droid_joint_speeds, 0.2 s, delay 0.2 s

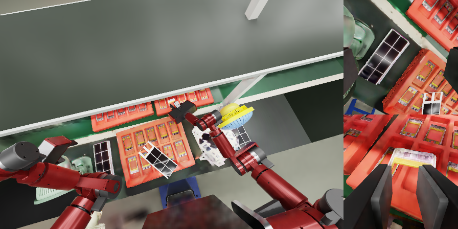R joints 138 -99 -105 -55 9 51 -4, 584 -103 107, 73 29 -62, 36 -93 -1, 21. L joints -138 -113 88 -113 36 142 -23, 419 430 299, 27 1 -96, 64 -75 17, 78. Camera 275 -8 904, 30 -8 -95, -25 -97 0

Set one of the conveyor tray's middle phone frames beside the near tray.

[-0.02, 0.00, 0.02, -0.06, 0.04, 0.05, -0.06, 0.64, 0.00, 0.00, 0.00, 0.00, 0.00, 0.00, 0.00, 0.00]
